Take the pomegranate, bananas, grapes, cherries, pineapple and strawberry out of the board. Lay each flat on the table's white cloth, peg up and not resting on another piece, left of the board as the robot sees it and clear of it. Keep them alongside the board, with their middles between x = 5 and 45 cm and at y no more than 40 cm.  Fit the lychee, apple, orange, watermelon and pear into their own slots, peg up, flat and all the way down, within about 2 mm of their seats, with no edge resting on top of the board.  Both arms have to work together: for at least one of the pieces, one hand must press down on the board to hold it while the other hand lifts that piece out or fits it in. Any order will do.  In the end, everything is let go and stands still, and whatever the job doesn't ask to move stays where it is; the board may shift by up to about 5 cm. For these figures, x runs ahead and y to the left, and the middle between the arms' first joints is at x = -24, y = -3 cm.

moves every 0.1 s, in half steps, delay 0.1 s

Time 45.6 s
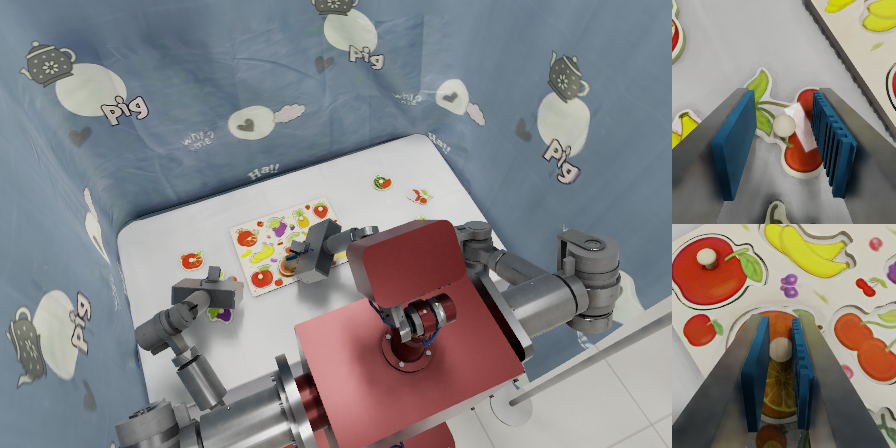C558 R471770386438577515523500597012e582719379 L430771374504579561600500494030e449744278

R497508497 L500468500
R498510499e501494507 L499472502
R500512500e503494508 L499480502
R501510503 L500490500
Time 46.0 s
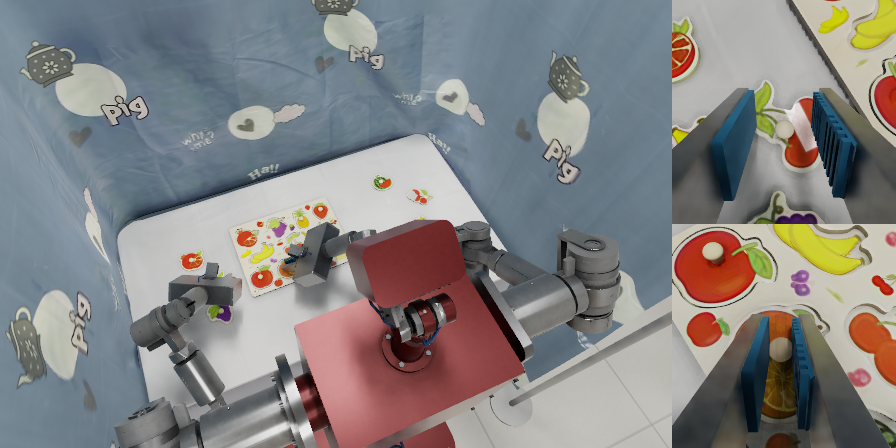C558 R469771384438577514522500598012e581719379 L429766374504579561600500494030e448743281

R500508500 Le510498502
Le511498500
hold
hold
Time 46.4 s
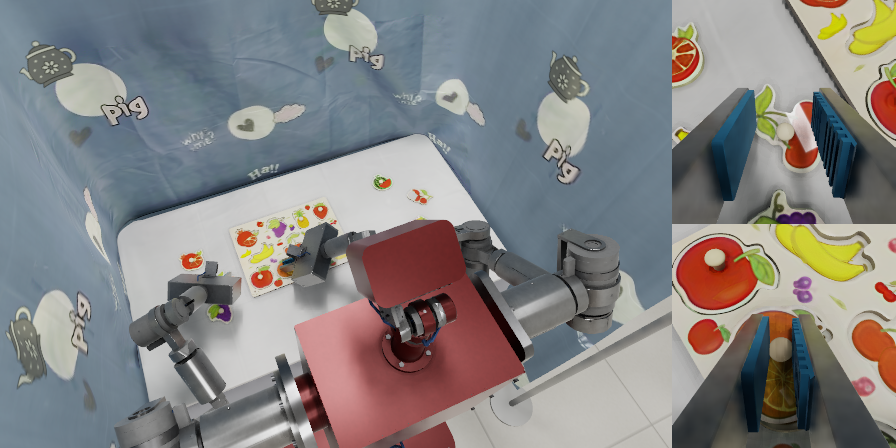C558 R468771385437576514522501598012e581718379 L429765375504579561600500494030e449743282

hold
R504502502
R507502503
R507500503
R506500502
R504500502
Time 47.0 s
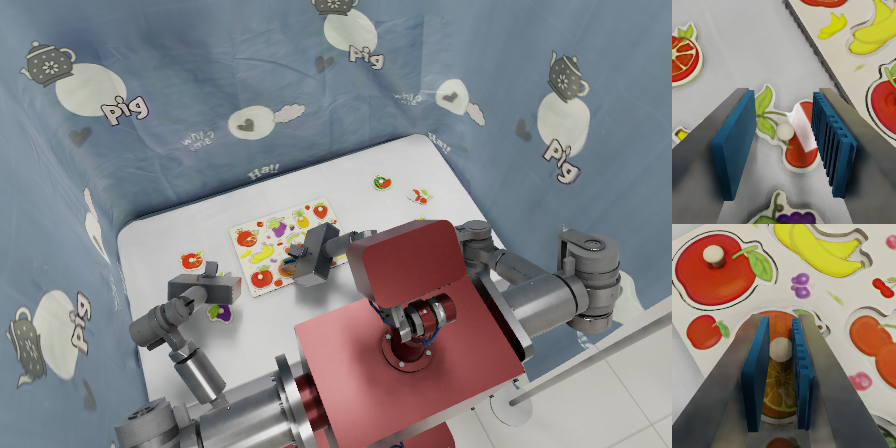C558 R470772385437576514522501598012e582719379 L429765375504579561600500494030e449743282

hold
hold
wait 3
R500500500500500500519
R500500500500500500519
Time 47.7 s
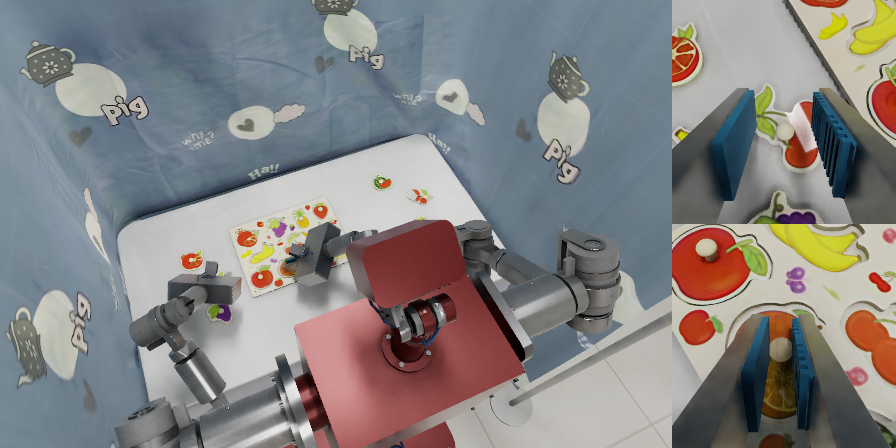C558 R470772385437576514522501597016e582719379 L429765375504579561600500494030e449743282

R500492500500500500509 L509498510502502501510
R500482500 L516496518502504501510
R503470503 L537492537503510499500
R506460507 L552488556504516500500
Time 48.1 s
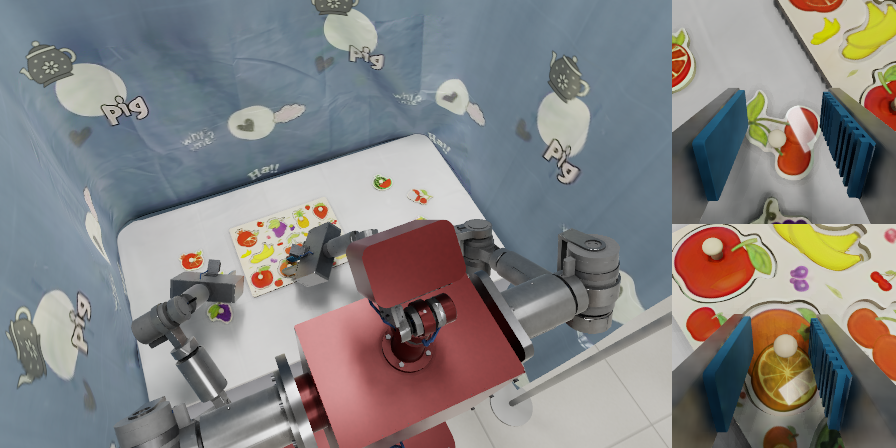C558 R471770385438577514522501598030e582718380 L432765377505579561600500492039e450742284

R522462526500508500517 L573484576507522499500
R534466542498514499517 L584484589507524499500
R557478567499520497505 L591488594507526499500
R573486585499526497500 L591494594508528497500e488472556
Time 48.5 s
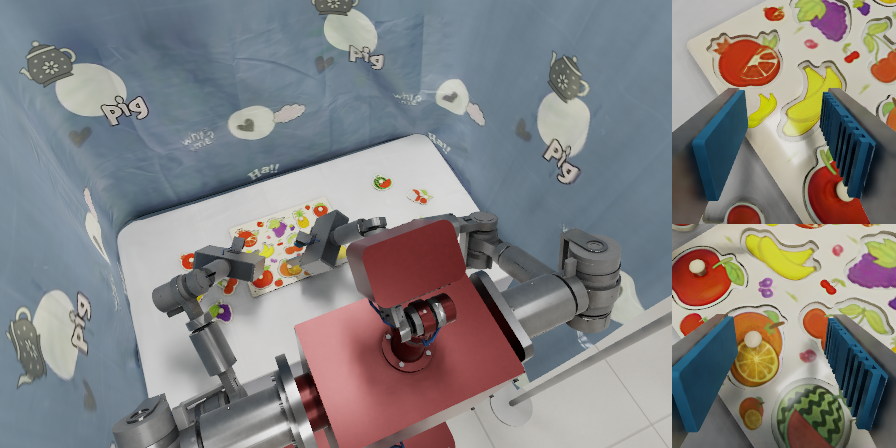C558 R476763391439577517528501596047e586716383 L447762393516576563597500476039e451738293

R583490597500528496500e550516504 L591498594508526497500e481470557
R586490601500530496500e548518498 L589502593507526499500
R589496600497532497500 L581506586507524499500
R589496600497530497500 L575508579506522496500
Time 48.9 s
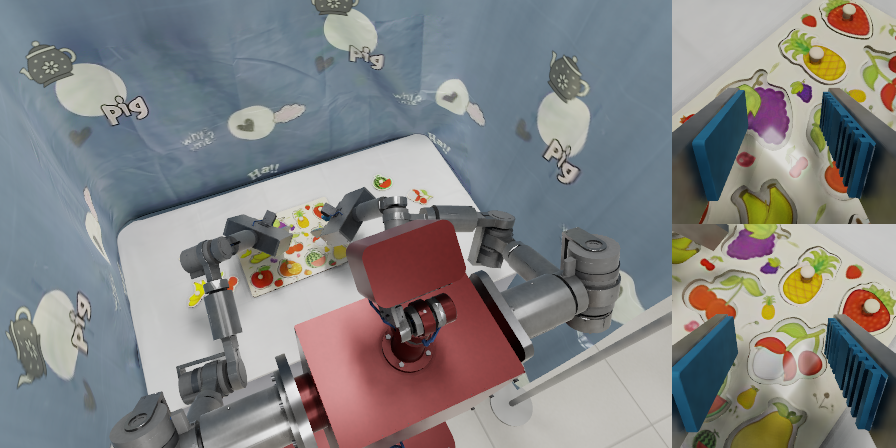C558 R494761412446579529548500588047e596717385 L466763413530572562590500457039e449731306

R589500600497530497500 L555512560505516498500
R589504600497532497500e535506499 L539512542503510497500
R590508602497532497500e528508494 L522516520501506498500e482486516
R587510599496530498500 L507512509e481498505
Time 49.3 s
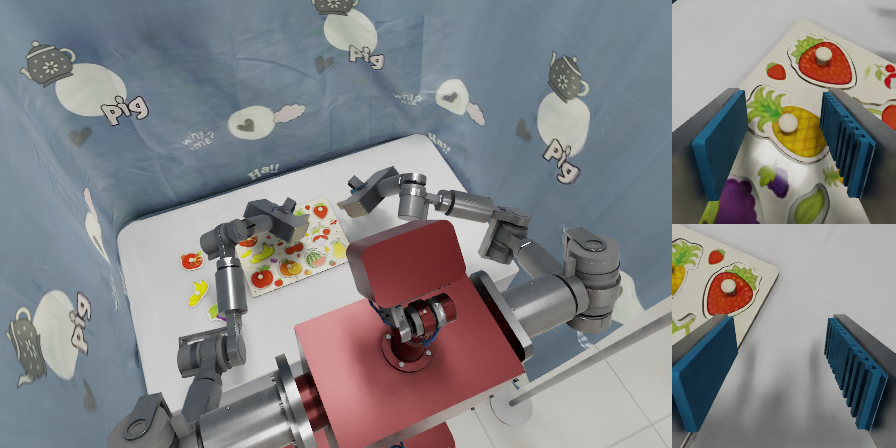C558 R512761434456581539567501574047e604717387 L478766424538570560585499447039e449723314

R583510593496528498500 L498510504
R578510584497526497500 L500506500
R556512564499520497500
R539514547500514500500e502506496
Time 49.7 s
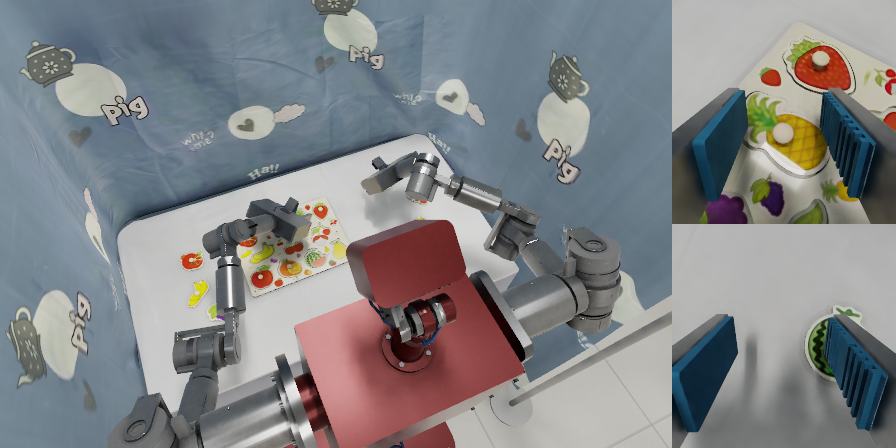C558 R530764452467583544580500559047e609716388 L479768425539570560585499447039e447723315

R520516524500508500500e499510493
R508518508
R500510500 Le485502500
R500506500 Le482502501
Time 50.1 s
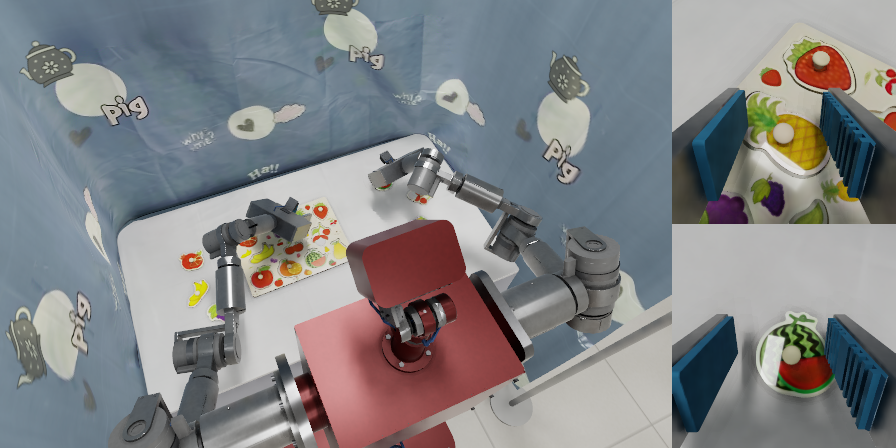C558 R534766458470583547584500555047e610716388 L479768425539570560585499447039e447723315

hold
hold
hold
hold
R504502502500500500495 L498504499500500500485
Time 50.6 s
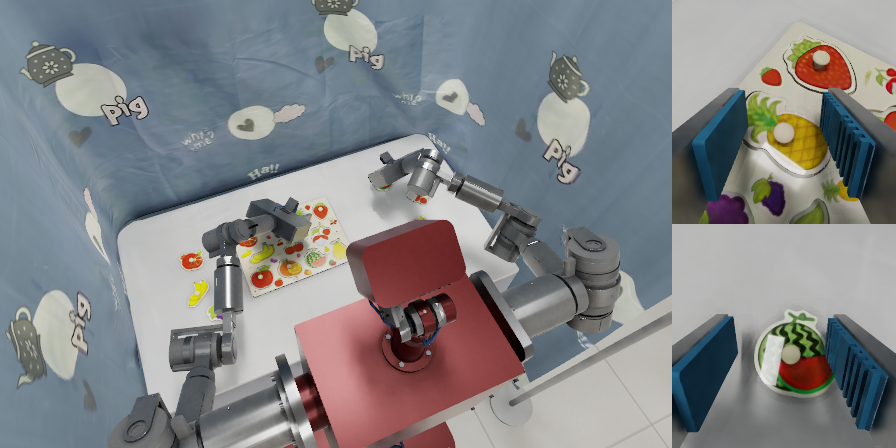C558 R534767458470583547584500555047e610717388 L479768425539570560584500446039e445723315

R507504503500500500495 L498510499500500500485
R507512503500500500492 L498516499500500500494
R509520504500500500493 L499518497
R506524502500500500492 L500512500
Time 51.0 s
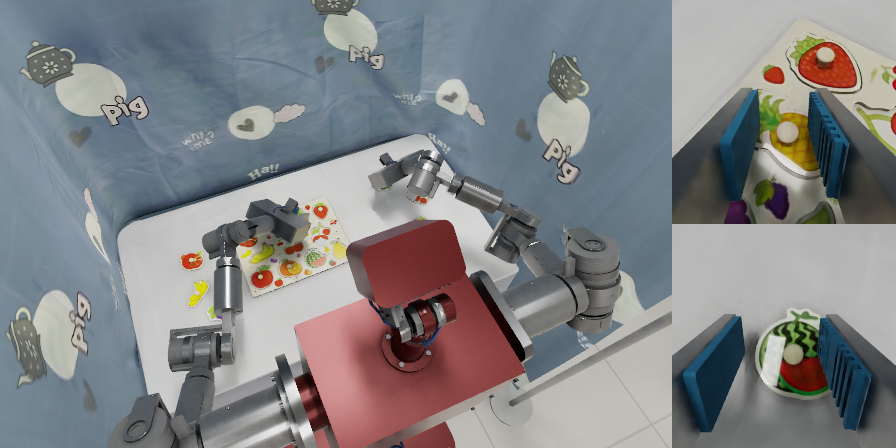C558 R534769458469583546583501555038e610717387 L478769425539569561584500446026e445723315

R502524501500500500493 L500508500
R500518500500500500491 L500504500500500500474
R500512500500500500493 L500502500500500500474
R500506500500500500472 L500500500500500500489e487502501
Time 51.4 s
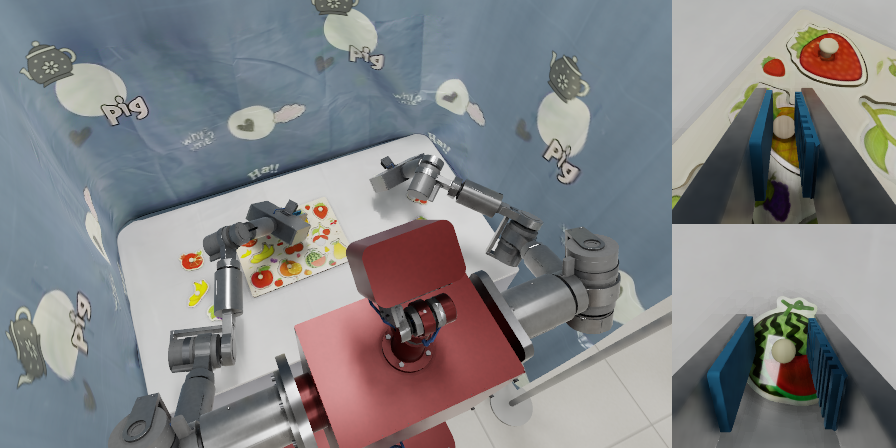C558 R535773459469583547584500555027e610718386 L478771425538569561585500447011e445724315

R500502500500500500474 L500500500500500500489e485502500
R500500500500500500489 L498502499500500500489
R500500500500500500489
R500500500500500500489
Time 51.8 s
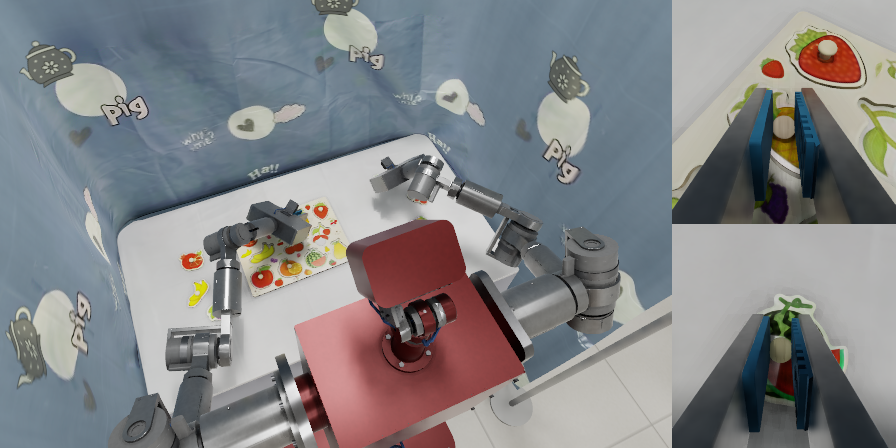C558 R536773459469583547584500555011e610719386 L479771425539569561585500447011e444724314

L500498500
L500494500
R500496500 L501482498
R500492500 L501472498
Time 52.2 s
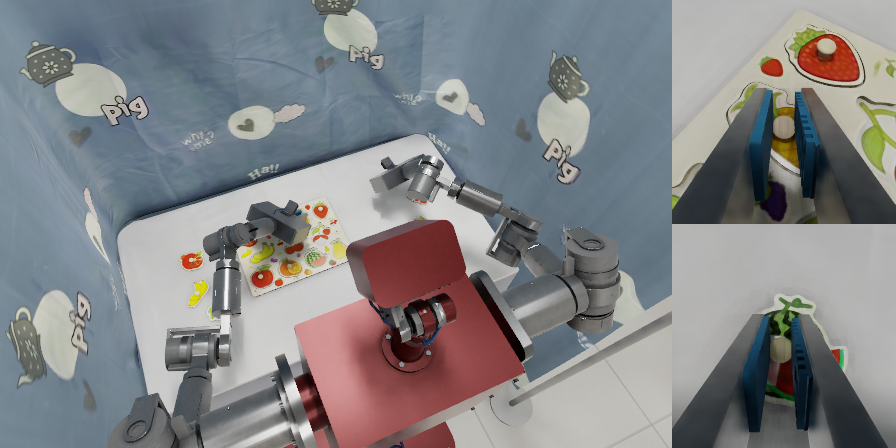C558 R536773459469583547584500555011e610719386 L479770425539569561585499447011e443724314

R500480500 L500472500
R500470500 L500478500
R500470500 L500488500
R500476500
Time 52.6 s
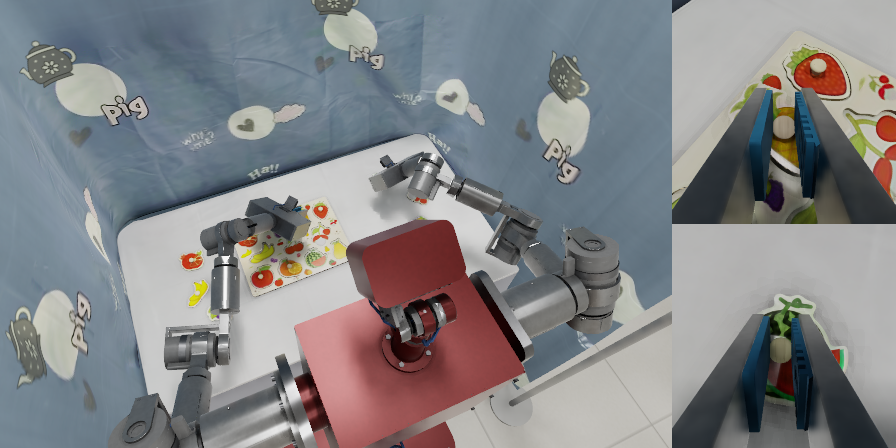C558 R535770458469583546583500555011e610718387 L479765425539569561585499447011e443723315

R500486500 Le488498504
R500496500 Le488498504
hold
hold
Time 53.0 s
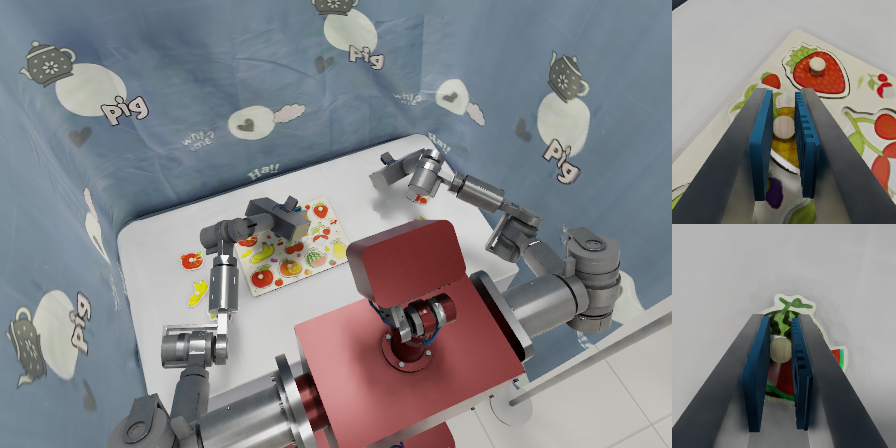C558 R535767458469583546583500555011e610717387 L479766424539569561585499447011e442723315

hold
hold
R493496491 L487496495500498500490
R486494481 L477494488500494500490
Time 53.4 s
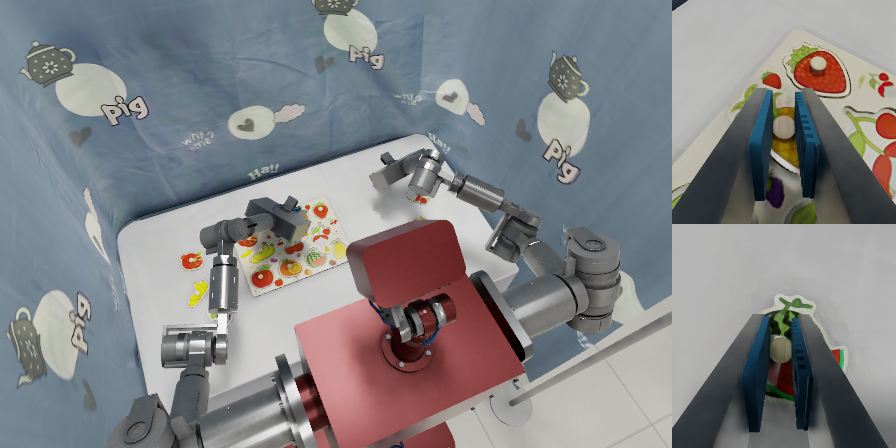C558 R535767458469583546583500555011e610717387 L478765425538569561585500447011e441724314

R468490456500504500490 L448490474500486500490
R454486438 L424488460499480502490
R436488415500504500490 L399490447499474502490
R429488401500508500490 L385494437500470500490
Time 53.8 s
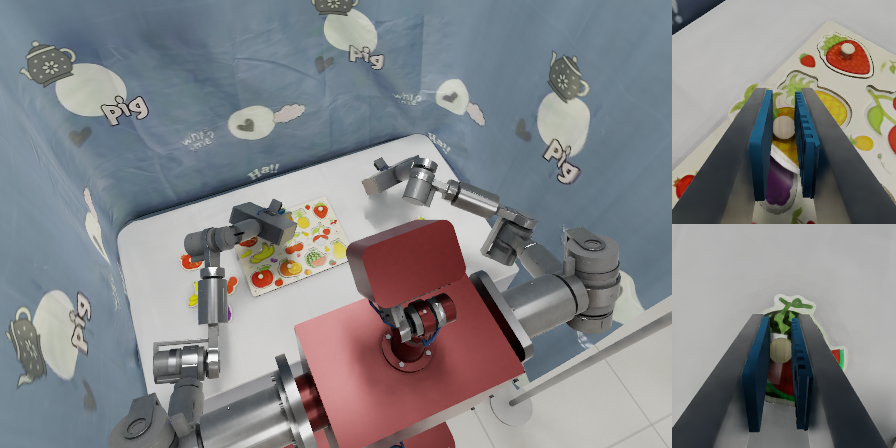C558 R528764448471583548585500552011e606719386 L465761419531569566590500457011e437729308

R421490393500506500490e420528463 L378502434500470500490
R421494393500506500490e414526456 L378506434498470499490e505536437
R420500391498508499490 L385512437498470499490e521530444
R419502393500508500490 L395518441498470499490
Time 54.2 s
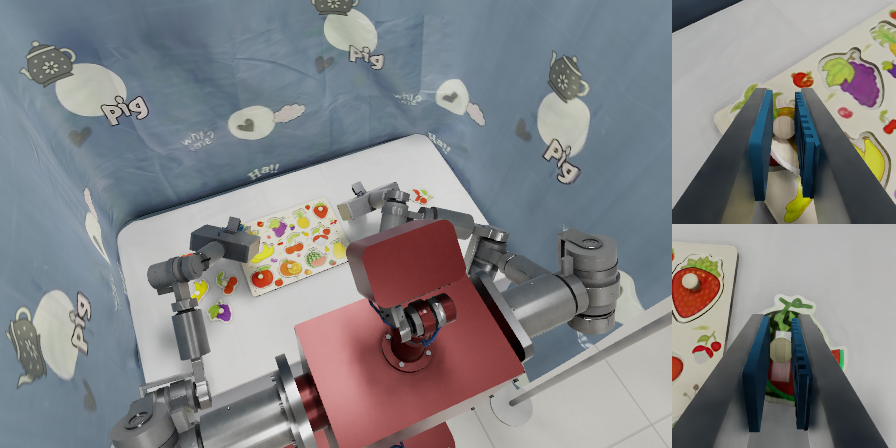C558 R512763426474583549588500547011e590723378 L439761406515569571598500480011e433737295

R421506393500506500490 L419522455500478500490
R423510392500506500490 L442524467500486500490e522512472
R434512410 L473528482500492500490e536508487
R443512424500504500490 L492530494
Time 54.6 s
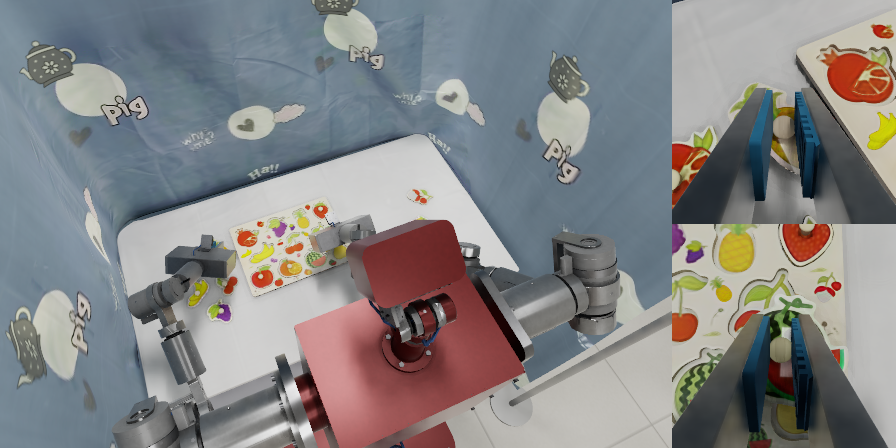C558 R495764404476583550591501542011e574724368 L423766397504569572600500494011e435741286

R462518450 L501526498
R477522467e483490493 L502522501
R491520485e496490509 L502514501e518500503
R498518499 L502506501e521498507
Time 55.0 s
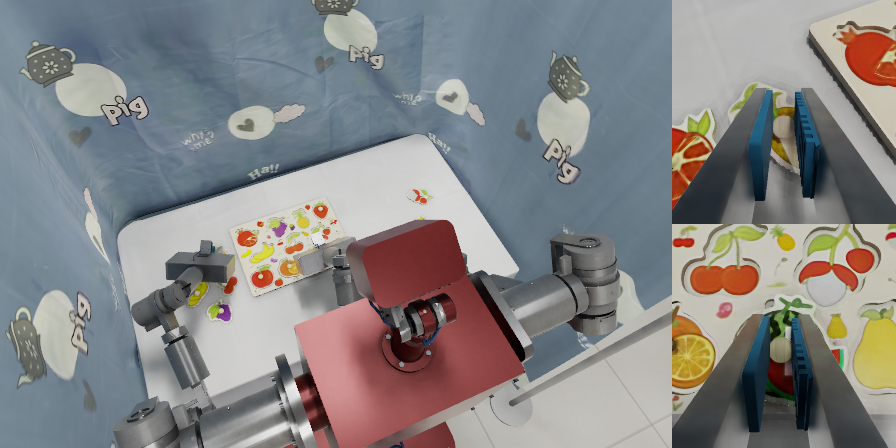C558 R488768393477584550591501541011e567723362 L422771396504569572600500495011e438742285

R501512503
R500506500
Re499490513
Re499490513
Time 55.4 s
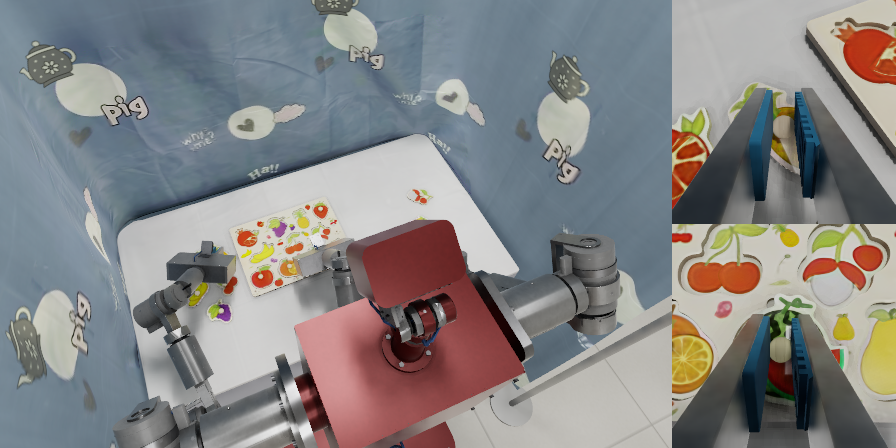C558 R489770393478584550591500540011e567722363 L422771396504569572600500495011e440742285

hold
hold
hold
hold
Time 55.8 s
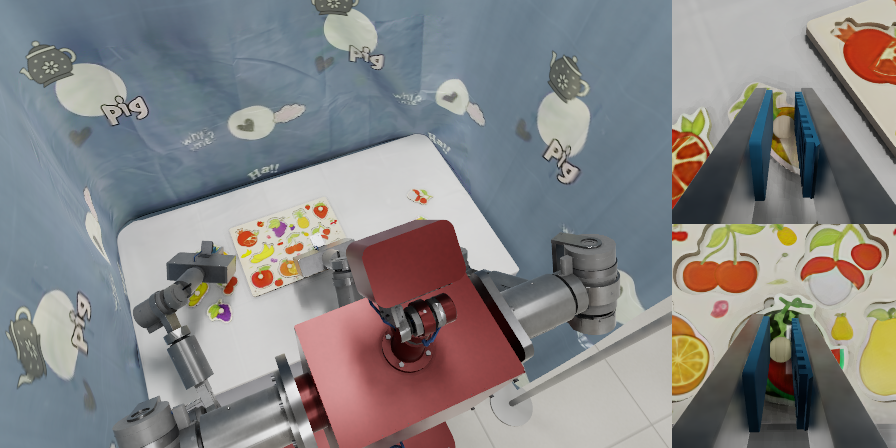C558 R489770394478583551591500540011e567721364 L422771396504569572600500495011e440742285

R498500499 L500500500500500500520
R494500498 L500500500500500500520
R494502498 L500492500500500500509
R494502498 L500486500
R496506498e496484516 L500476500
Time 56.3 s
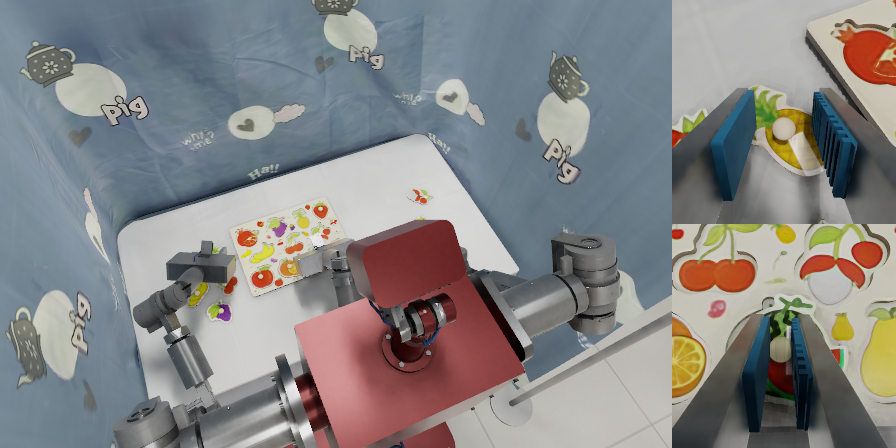C558 R489771394478583551592500540011e567721364 L422771396504569572600500495030e440742285

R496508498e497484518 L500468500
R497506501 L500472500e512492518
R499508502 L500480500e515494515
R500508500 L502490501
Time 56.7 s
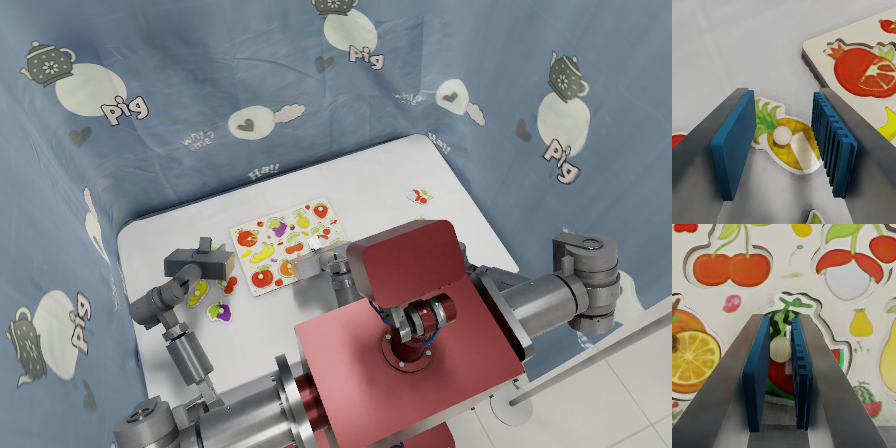C558 R487772393477583550591501541011e566719366 L423766396504569572600500495030e441741287

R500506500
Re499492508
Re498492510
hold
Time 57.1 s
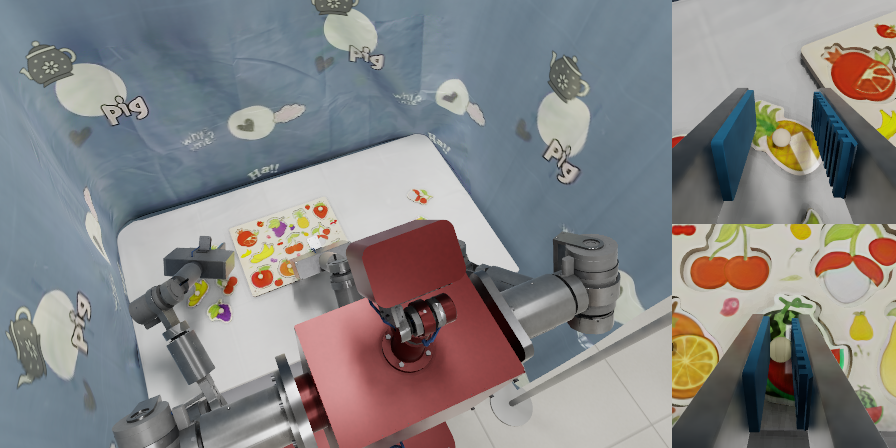C558 R487772393477583551591501541011e566719367 L423765396504569572600500495030e442741288

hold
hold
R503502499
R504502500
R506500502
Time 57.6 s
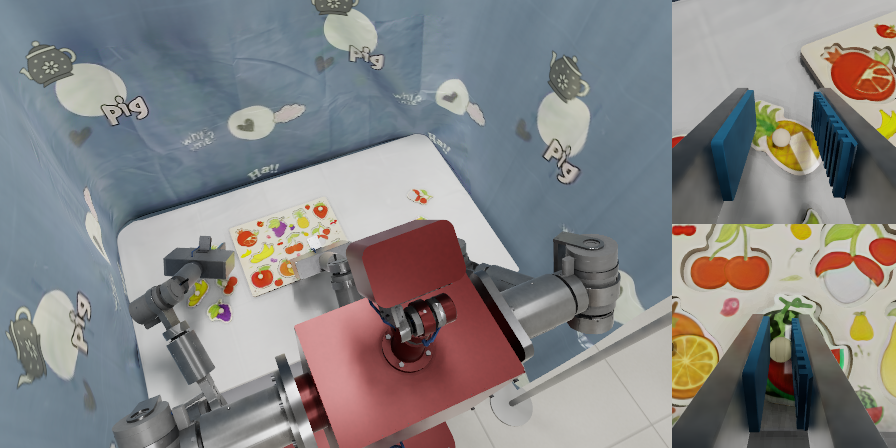C558 R486772393477583551591501541011e566718367 L423765396504569572600500495030e442741288

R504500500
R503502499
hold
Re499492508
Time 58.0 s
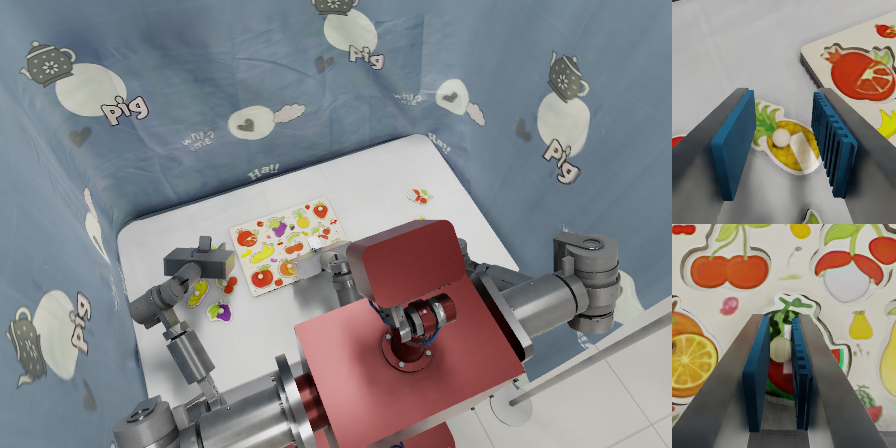C558 R487772393476583550591501541011e567718368 L423765396504569572600500495030e442741288

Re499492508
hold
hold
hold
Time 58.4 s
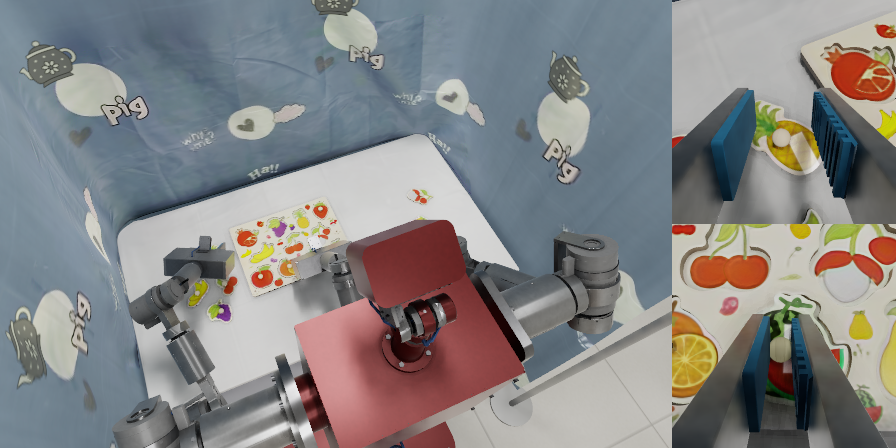C558 R487772393476583550591501541011e567718368 L423765396504569572600500495030e442741288

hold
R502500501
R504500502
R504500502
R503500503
